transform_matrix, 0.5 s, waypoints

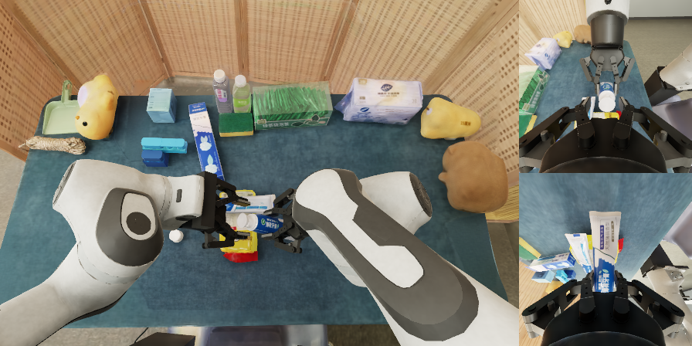R 386 -38 178, -5 64 -77, -100 -8 0, 38. L 387 21 225, 6 -71 -70, -100 -8 0, 57. Camera 263 -20 831, 35 2 -93, 8 -100 1
right matrix: 0.061 -0.997 -0.050 0.386 -0.763 -0.079 0.642 -0.038 -0.644 -0.001 -0.765 0.178; gripper: 0.038
left matrix: 0.057 -0.997 0.060 0.387 -0.703 -0.083 -0.707 0.021 0.709 -0.002 -0.705 0.225; gripper: 0.057

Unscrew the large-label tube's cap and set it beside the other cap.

right matrix: 0.061 -0.997 -0.050 0.386 -0.763 -0.079 0.642 -0.037 -0.644 -0.001 -0.765 0.178; gripper: 0.000
left matrix: 0.060 -0.997 0.058 0.383 -0.702 -0.083 -0.707 0.022 0.709 0.002 -0.705 0.224
